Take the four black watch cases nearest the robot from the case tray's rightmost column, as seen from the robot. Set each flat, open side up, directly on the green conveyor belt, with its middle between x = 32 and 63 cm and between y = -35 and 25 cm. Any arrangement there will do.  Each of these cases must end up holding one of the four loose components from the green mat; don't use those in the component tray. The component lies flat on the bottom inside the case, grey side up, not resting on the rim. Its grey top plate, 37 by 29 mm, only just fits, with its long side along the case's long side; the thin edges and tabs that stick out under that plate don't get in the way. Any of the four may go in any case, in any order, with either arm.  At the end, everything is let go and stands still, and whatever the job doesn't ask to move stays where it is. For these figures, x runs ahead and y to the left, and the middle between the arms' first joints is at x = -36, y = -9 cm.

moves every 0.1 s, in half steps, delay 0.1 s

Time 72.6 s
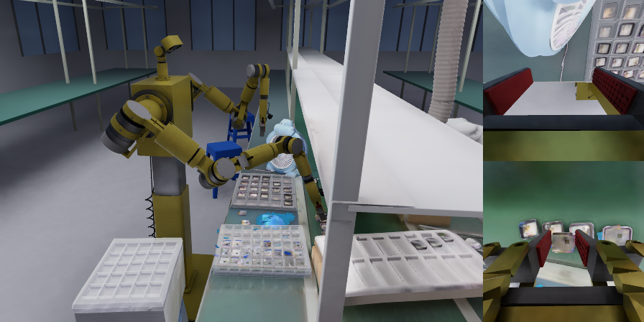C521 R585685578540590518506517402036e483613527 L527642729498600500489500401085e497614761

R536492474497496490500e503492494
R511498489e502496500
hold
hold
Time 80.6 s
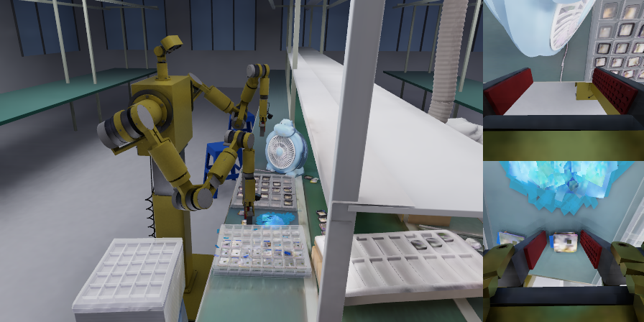C521 R505693581500600500515500401050e463641531 L527642729498600500489500401085e497614761

R500500500500500500485
R500500500
R500496498
hold
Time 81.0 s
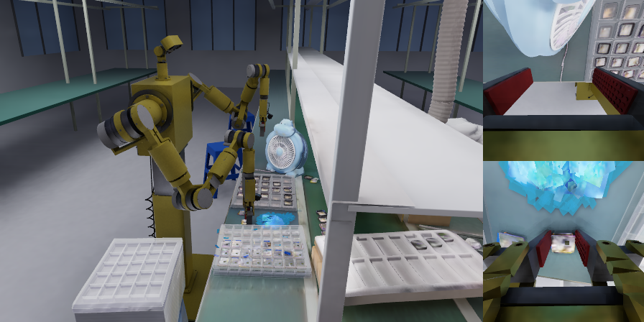C521 R505693580500600500514500401036e463641531 L527642729498600500489500401085e497614761

R500488502500500500506
R500476504
R502472504
R502482504
R508484503
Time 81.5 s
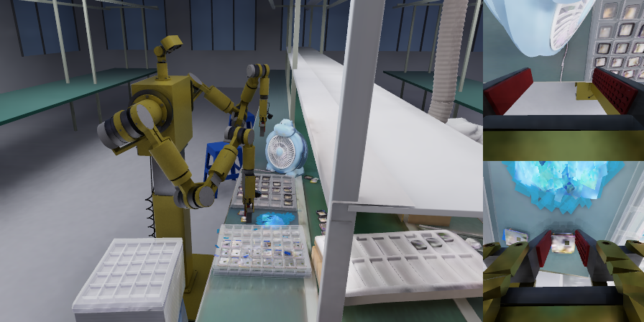C521 R505689580500600500515500401036e464640532 L527642729498600500489500401085e497614761

R512480501
R514476501
R516476500
R510484501
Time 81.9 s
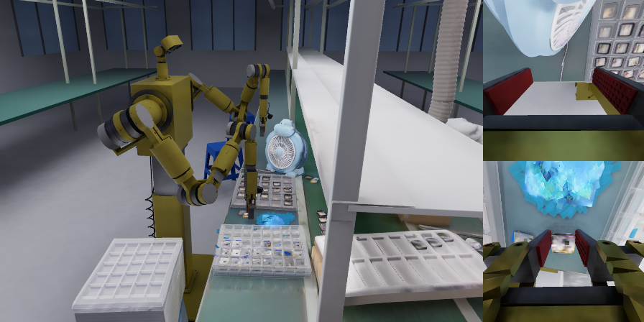C521 R508684581500600500514500401036e467637533 L527642729498600500489500401085e497614761

R510484501
R514478501
R514476503
R514476503
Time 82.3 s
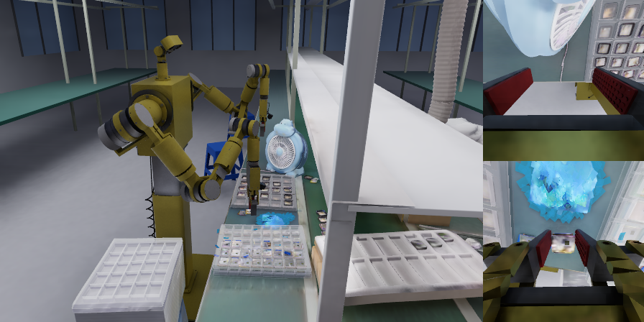C521 R510680581500600500514500401036e469634534 L527642729498600500489500401085e497614761

R510484501e517480490
R504496500e511486487
R504500496
hold
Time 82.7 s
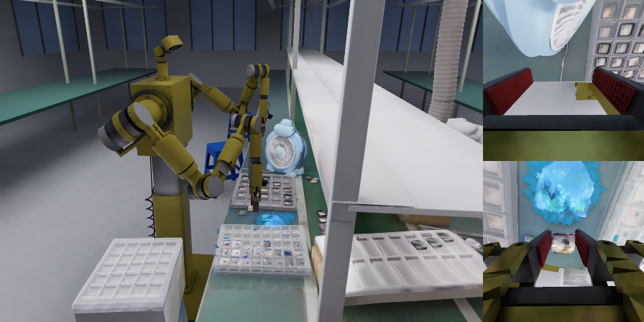C521 R512677581500600501514501401036e472631533 L527642729498600500489500401085e497614761

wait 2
R504502504e500500502
R517506512502500498500e504494502
R537510525506500495500e510488499
R554514533507500493500e514482501
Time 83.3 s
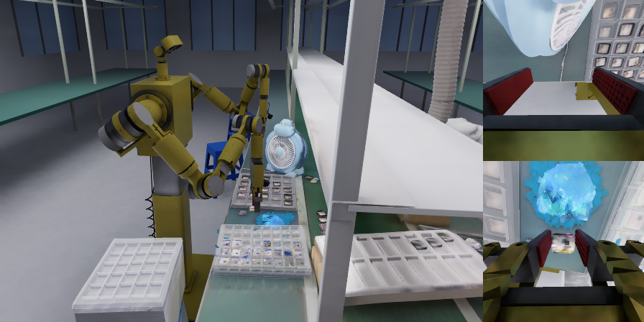C521 R515678583501600502514502401036e473630533 L527642729498600500489500401085e497614761

R570518537509500493500e518476502
R586520536509500491500e520470502
R598520534509500487500e522466504
R607520530511502485500e522464502
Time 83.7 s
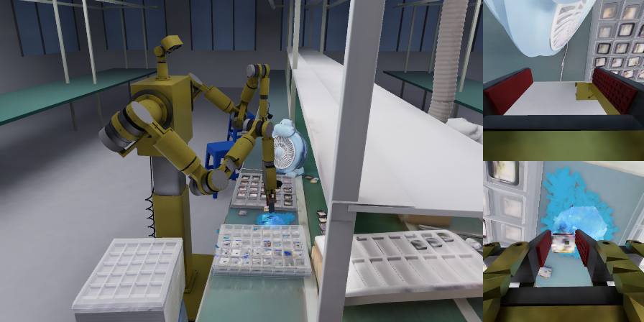C521 R532683591508599509515508401036e477625534 L527642729498600500489500401085e497614761

R617516521510502483500e522462502
R623512508508502481500e522460504
R625506500508504479500e523458506
R622500490506504479500e520460504
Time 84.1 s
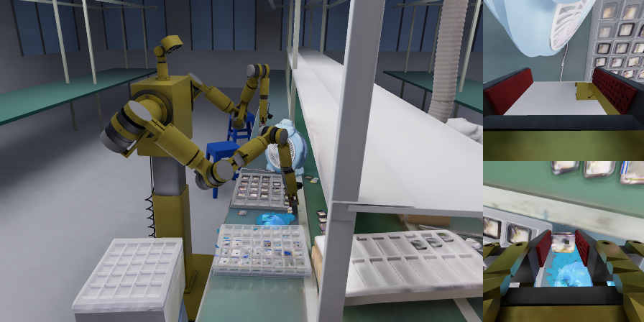C521 R558686596522596517515514402036e481617534 L527642729498600500489500401085e497614761

R614496479504502480500e519460506
R606492473502502480500e514466503
R592488471502504482500e513470505
R574488473500502484500e508476501
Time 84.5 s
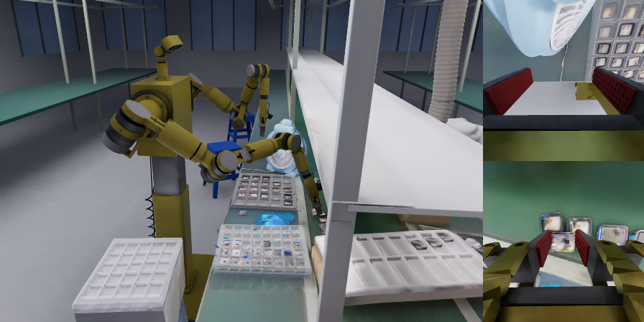C521 R583685592537591520516515402036e485609535 L527642729498600500489500401085e497614761

R552490477499502488500e506482501
R529492487499502494500e504490502
R512498495e502496502
hold
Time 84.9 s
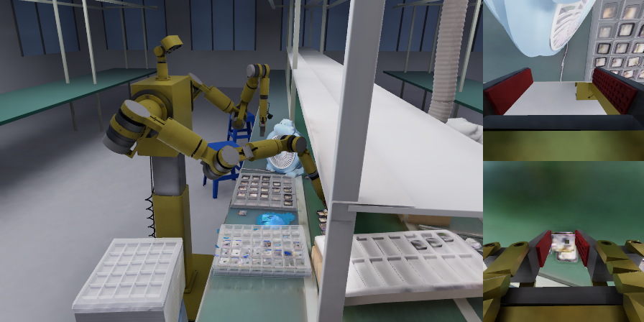C521 R592683588544588519516514402036e486606535 L527642729498600500489500401085e497614761

hold
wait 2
R494508499e497510490
R483520496e490526479
R481524494e488530477
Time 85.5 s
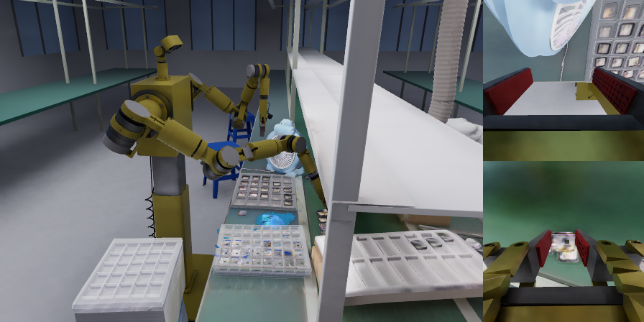C521 R592684589544587520516514402036e486607535 L527642729498600500489500401085e497614761

R489514495e493516487
R498504498
hold
hold
